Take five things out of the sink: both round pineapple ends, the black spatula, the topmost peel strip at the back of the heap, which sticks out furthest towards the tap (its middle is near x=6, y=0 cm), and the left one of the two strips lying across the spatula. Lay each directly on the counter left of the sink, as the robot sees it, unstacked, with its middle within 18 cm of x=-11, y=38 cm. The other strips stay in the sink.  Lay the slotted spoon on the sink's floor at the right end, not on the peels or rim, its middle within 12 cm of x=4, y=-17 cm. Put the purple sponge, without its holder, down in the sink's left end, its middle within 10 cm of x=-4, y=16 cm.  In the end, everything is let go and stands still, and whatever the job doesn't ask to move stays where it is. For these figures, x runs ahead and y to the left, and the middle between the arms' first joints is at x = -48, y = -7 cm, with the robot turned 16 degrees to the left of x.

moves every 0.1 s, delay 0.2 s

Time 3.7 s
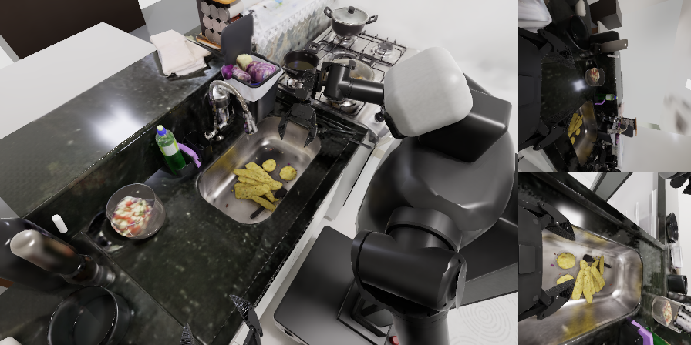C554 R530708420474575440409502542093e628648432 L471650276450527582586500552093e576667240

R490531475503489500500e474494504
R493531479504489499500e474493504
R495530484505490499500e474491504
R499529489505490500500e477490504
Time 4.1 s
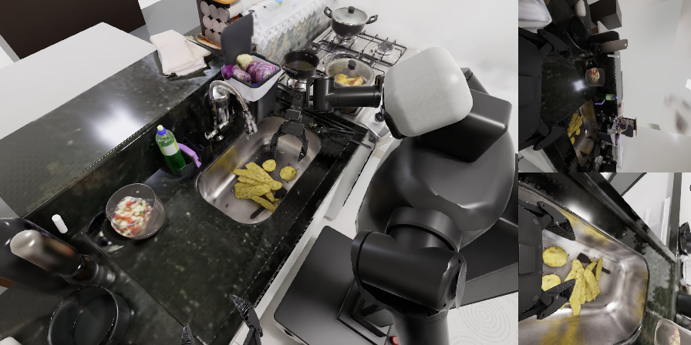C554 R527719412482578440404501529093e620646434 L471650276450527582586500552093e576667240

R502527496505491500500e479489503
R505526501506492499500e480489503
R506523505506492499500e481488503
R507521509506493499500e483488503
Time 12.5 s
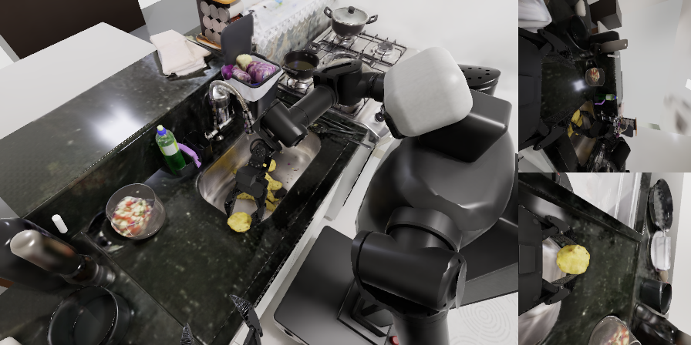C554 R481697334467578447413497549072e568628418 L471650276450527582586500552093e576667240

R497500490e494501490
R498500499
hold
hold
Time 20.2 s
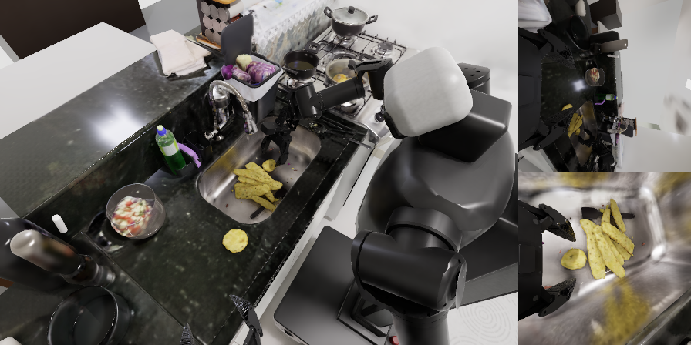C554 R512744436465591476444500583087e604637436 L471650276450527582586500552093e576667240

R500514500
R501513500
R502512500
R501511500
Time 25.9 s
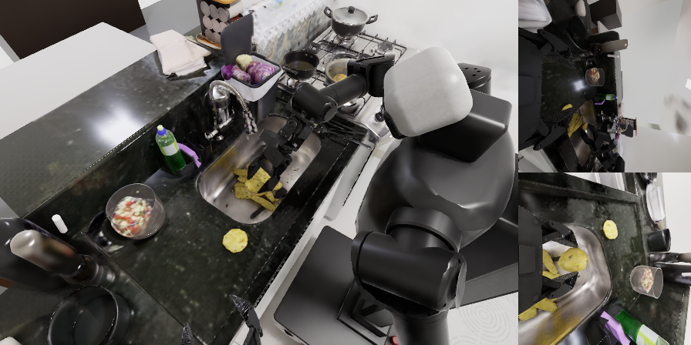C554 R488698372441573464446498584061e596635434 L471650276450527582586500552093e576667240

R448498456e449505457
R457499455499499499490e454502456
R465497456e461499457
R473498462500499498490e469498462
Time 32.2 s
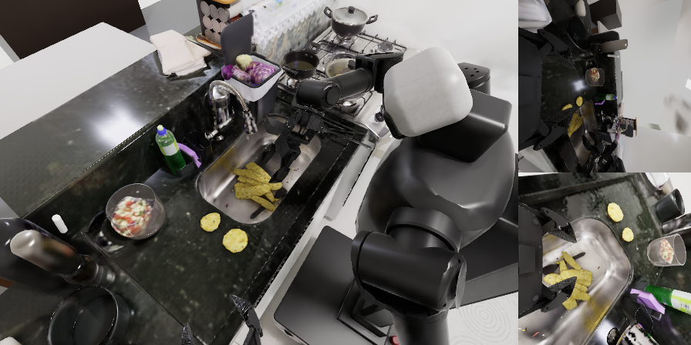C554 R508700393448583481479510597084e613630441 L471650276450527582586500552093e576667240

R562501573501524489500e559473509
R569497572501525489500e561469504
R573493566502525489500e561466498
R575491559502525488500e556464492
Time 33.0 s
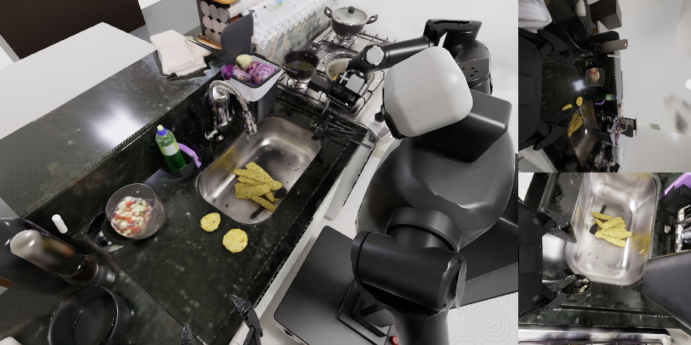C554 R563696440473596510547504588084e654607440 L471650276450527582586500552093e576667240

R526492512501507496500e515485492
R511498504500503499500e506493496
R503500501
hold
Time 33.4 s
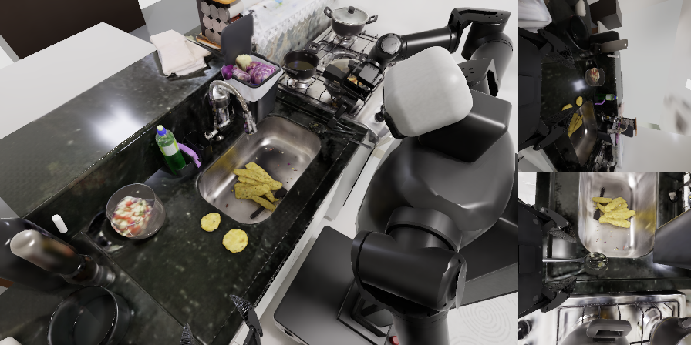C554 R575692445480597514557500582084e662601435 L471650276450527582586500552093e576667240

hold
hold
R500506500500500499460
R500511500500500499460
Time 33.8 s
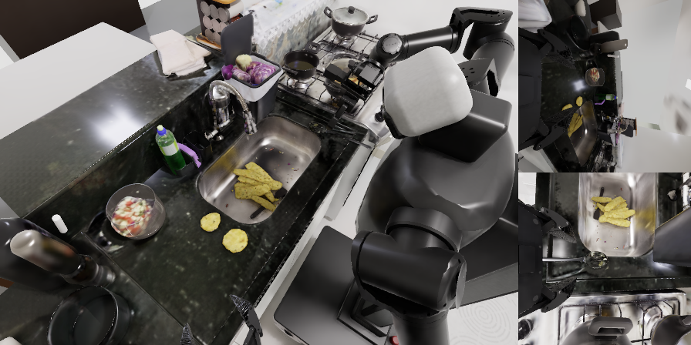C554 R575693445480597514558500582081e663601435 L471650276450527582586500552093e576667240

R500515499500500499460
R501515499500500500475
R500514498500500500487
R501513498500500499494
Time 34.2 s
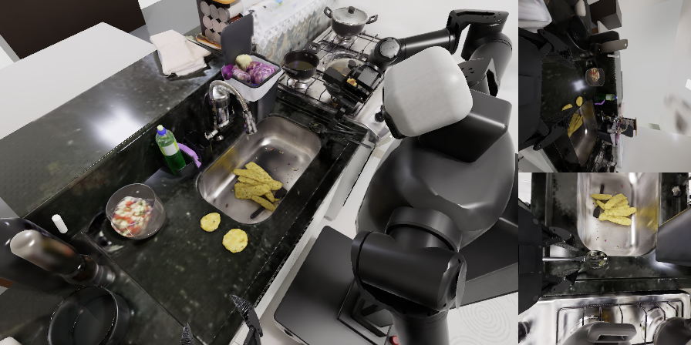C554 R575697446480597515558500582040e662602436 L471650276450527582586500552093e576667240

R500513497
R501513499
R501511499
R501509499
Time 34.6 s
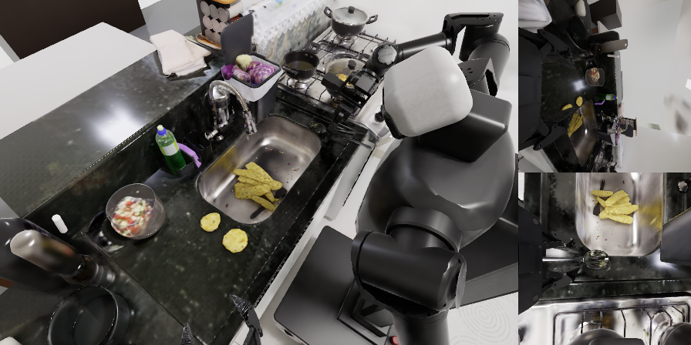C554 R575701446481597515558499582035e661603436 L471650276450527582586500552093e576667240

R500506499499500500465
R500503499499500500465
R500502500500500500475
R500501500500500500486
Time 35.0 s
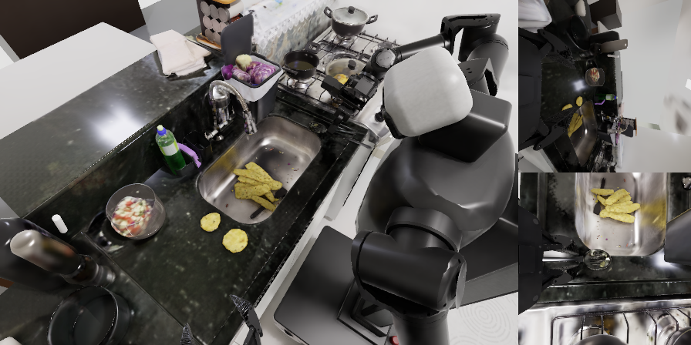C554 R575704445481597514558500582016e661603437 L471650276450527582586500552093e576667240

R500501499500500500486
R500501499500499500486
R500495499
R500489499
R500489500
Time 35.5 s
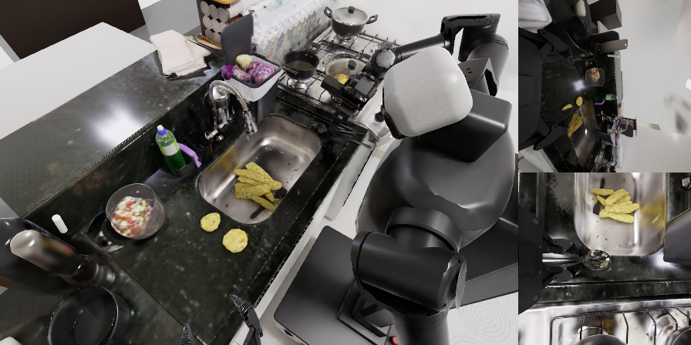C554 R575703445481597514557500582016e661603436 L471650276450527582586500552093e576667240

R498486503
R499484502
R498482503
R498482503
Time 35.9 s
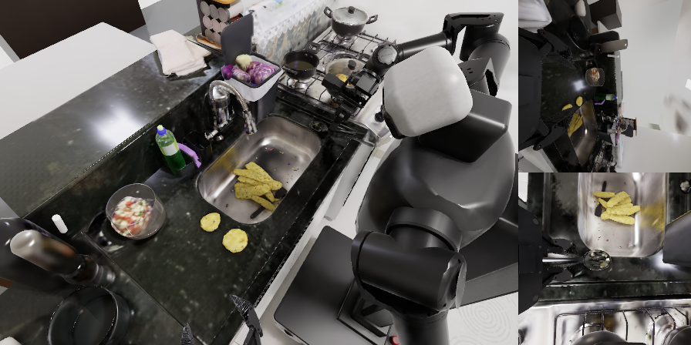C554 R575699444481597513557500582016e661602436 L471650276450527582586500552093e576667240

R498482503
R498486503
R499492503
R500496502
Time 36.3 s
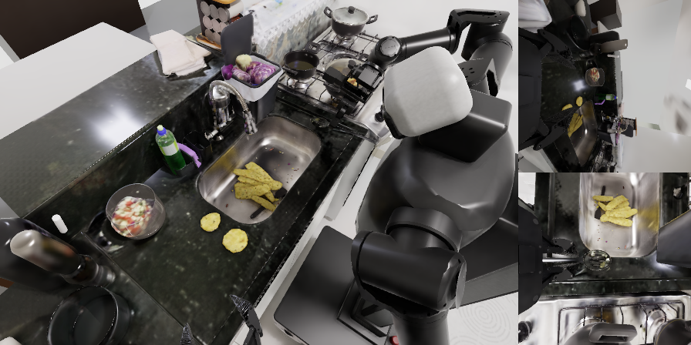C554 R575694445481597514557500582016e662601436 L471650276450527582586500552093e576667240

R500497501
R499497501
R499498501
R499498502
hold
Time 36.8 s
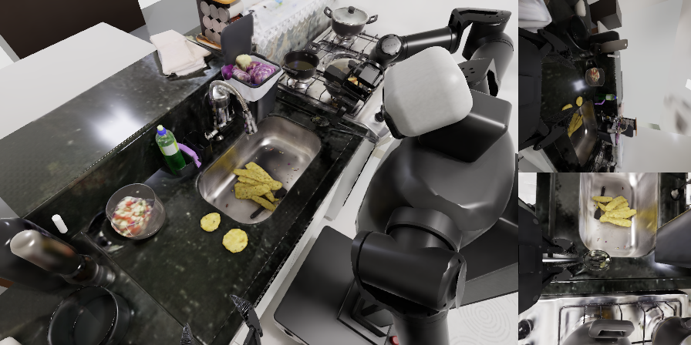C554 R575693445481597514557500582016e662601435 L471650276450527582586500552093e576667240

R492499504501502501490e496504503
R474500510501506503490e486513508
R449502514501512506490e472525514
R433504517500517508490e461536516
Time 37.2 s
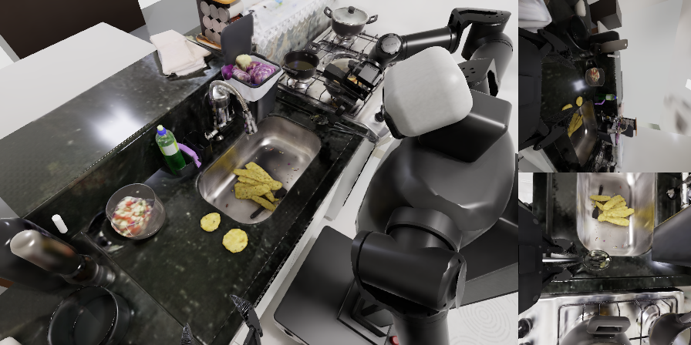C554 R571692448480596516560499580016e659604437 L471650276450527582586500552093e576667240

R430507512497522508490e455545513
R436513505492526506490e453551506
R448519495488526502490e454552499
R461522489487524500490e459547494
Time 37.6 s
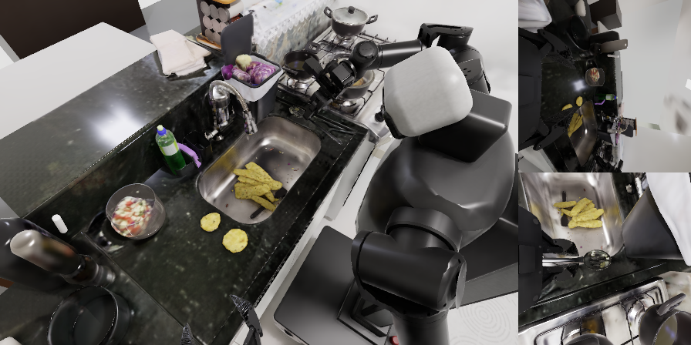C554 R545694455476595521582508557016e644618441 L471650276450527582586500552093e576667240

R474521485487520498490e469537491
R487515487491512498490e481524493
R494506494496505499490e492510496
R498502499
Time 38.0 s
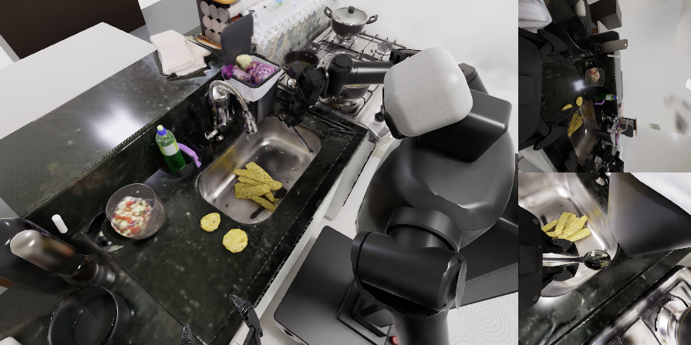C554 R533701451482598512594514531016e632632441 L471650276450527582586500552093e576667240

hold
hold
R499501498
R499501498
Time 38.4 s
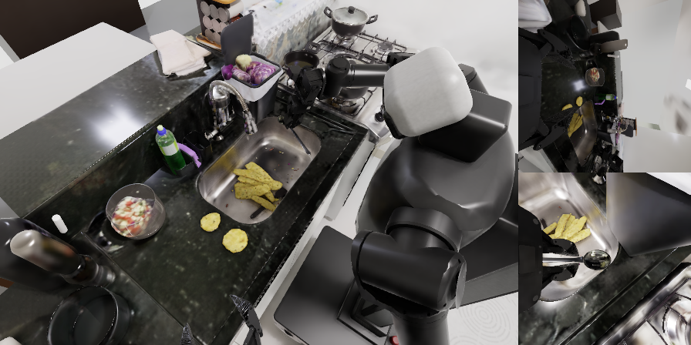C554 R533702451482598512595514529016e630634440 L471650276450527582586500552093e576667240

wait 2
R496510499500499500490e496504498
R485534496503497499490e482514494
R473561489506493498490e466525487
R467579478508488496490e455531480
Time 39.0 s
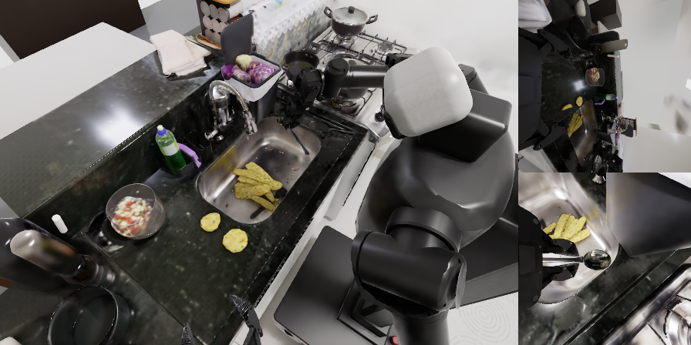C554 R530707452482597514594513531016e625638438 L471650276450527582586500552093e576667240

R470579473509485495490e452529476
R476565473509485495490e458522477
R485541482507490496490e472513483
R494517492503496498490e487505493
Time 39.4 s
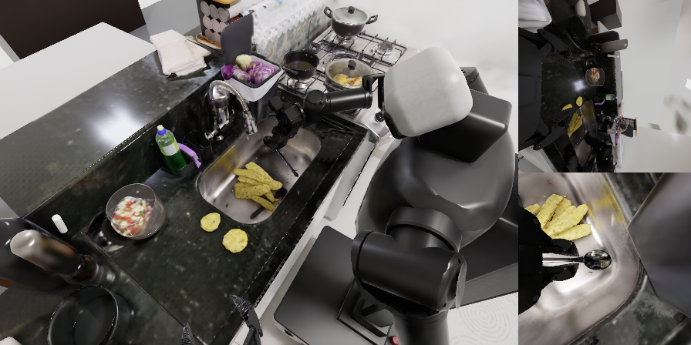C554 R517736443484596523587503549015e611647432 L471650276450527582586500552093e576667240

R499503500
hold
hold
hold
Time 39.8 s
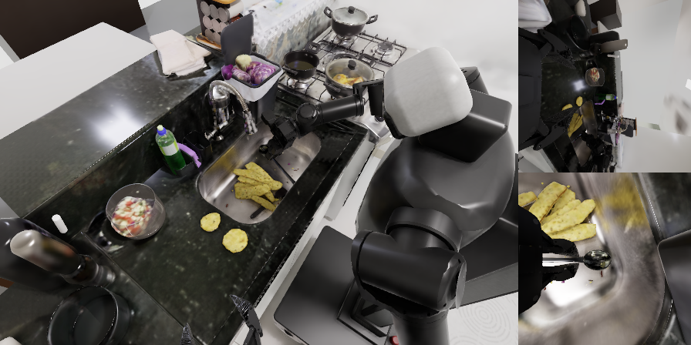C554 R515740441485596525585500552015e606649429 L471650276450527582586500552093e576667240

R501506501
R501512501
R501512500501499500490
R501512498
R500512499
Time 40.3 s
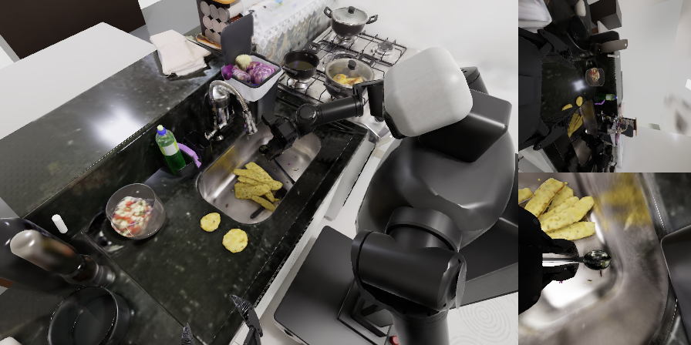C554 R516744442484596525585500553015e605650429 L471650276450527582586500552093e576667240

R501509499
R500506498
R500505498
R500504498500500500521
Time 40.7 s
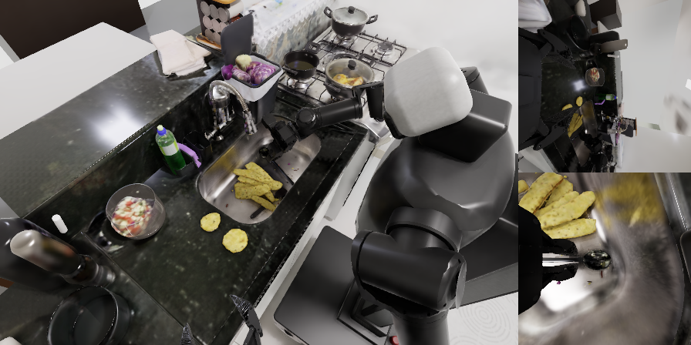C554 R516746442485596525585500553015e605651428 L471650276450527582586500552093e576667240

R500503498500500500521
R500501498500500500518
R500501498500500500507
R500501498
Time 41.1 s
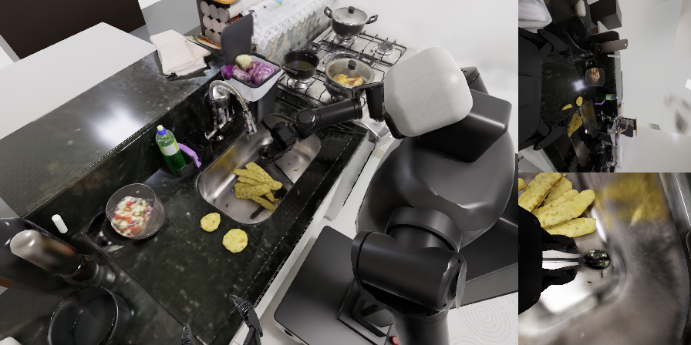C554 R516747442485595525585500552033e605651428 L471650276450527582586500552093e576667240

R500501498
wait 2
R500494500
R500489500
R500485501500500500540
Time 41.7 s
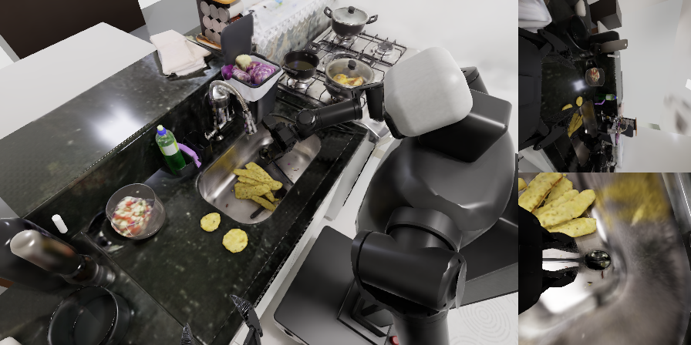C554 R516747441485596525585500553034e605651428 L471650276450527582586500552093e576667240

R499483503500500500540
R498482503500500501540
R499482503500501501532
R500486503500501500520
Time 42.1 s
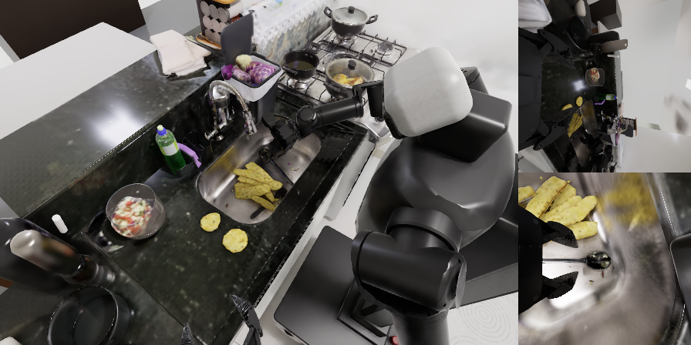C554 R516741440485596525585499553076e606649429 L471650276450527582586500552093e576667240

R498492503500500501511
R499497503
R500499503
R500499502
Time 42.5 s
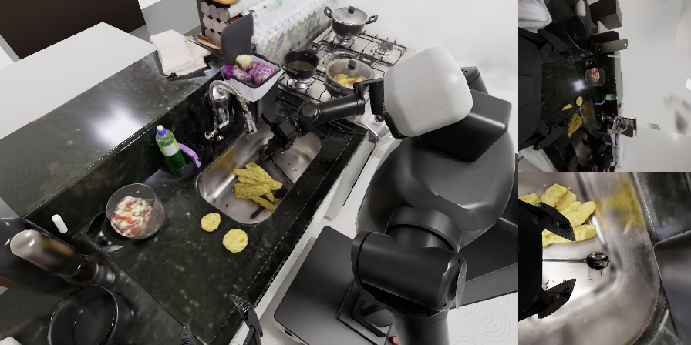C554 R516738441484596525585500553092e607649430 L471650276450527582586500552093e576667240

R500499502
R500499502
R500499502
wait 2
R502497501e502499501
R508490502499501500500e510497505
R516481505497502501500e522494510
R523470507497501502500e533490513
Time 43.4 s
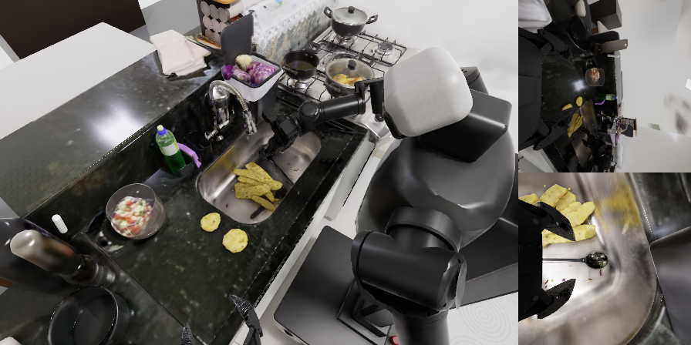C554 R517736441484596525585501552092e610647432 L471650276450527582586500552093e576667240

R530461508498500503500e542485515
R534453506499499503500e546480515
R538448504500498502500e548475514
R539445500502496502500e546471512
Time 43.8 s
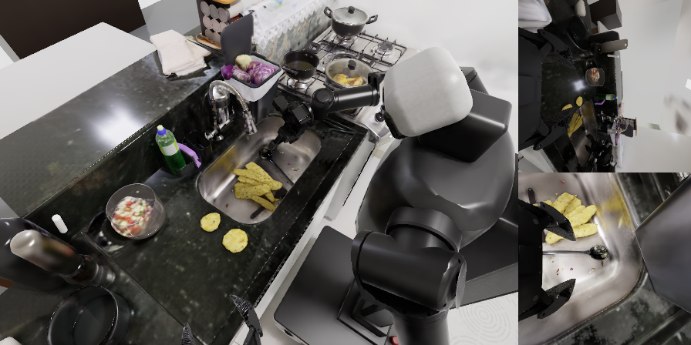C554 R529722444481596522585505552092e624642436 L471650276450527582586500552093e576667240

R539447495504494501500e543468509
R537454491505493499500e537468506
R532462489505493499500e529471504
R526472489504494499500e522477502
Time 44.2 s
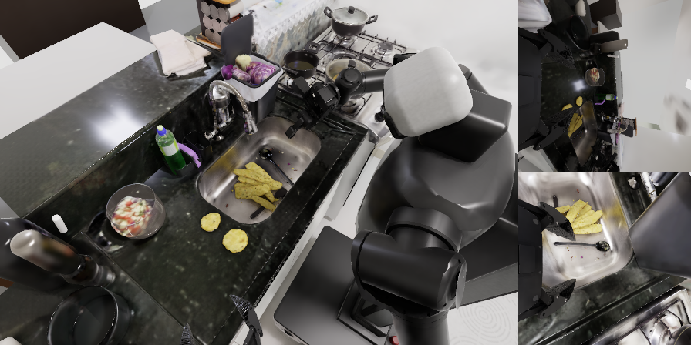C554 R545699441478594525581503559092e641629439 L471650276450527582586500552093e576667240

R517483492502496498500e513486500
R507494496e504495500
hold
hold
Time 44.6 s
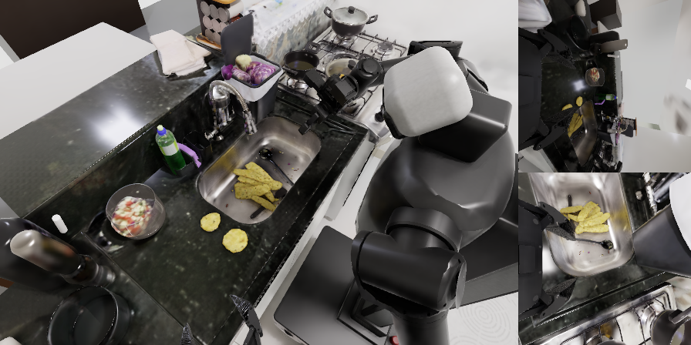C554 R551693439479594526578500563092e647624440 L471650276450527582586500552093e576667240

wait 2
L499499500e499499498
L496497499499500500500e497496492
L491494499498500501500e495491483
L486491499496500501500e491486475
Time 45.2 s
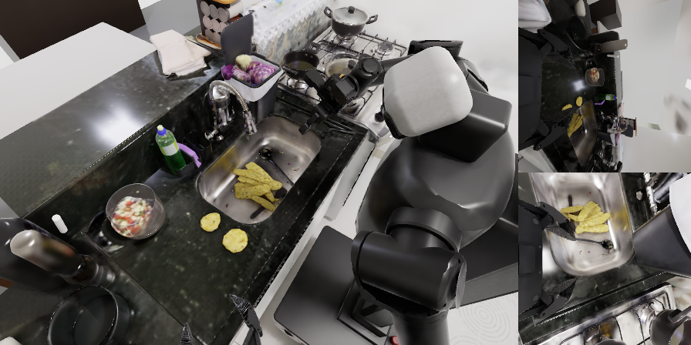C554 R551693439479594526578500563092e647624440 L470649276450527582586500552093e575665238

L483488500495501501500e487480469
L480486503495502501500e483475464
L477486506494502500500e479469461
L476486512493502499500e474463460
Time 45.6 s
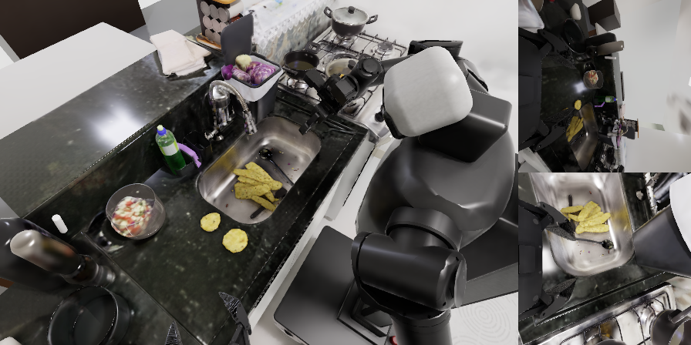C554 R551693439479594526578500563092e647624440 L463644277450530581586504551093e569658228

L475487519493503499500e469458461
L476490526493504498500e464453465
L477494533492504496500e458450470
L480500540492504494500e452448477
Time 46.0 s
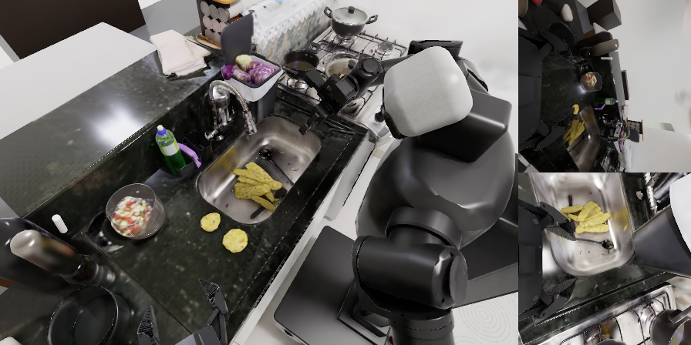C554 R551693439479594526578500563092e647624440 L453638285453537580588507548093e557643214

L483506547492504493500e448448485
L488515551491504492500e445449494
L495522555490505491500e443452503
L503529557490505489500e442457512
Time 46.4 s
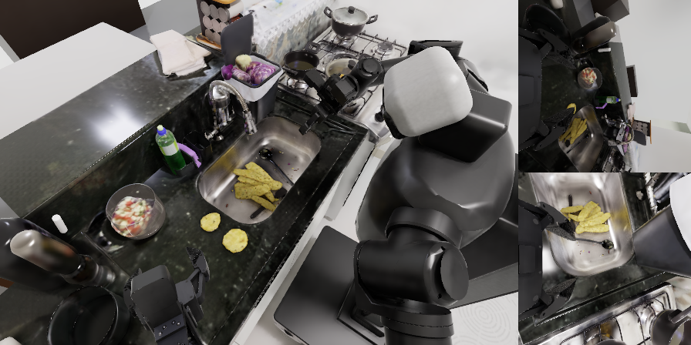C554 R551693439479594526578500563092e647624440 L447640303460549578590504543093e538623208

L510534557490505489500e442463520
L516539555489505489500e444470526
L523542551488505489500e447477532
L528542547488505489500e452483536
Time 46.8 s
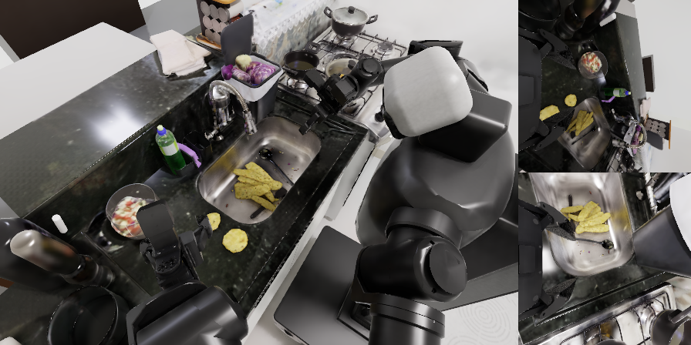C554 R551693439479594526578500563092e647624440 L452654328475566570593496537093e514608217

L532541542489504490500e458489537
L535540535489504491500e464494536
L535537529490505491500e470498534
L531530524492504493500e476500531
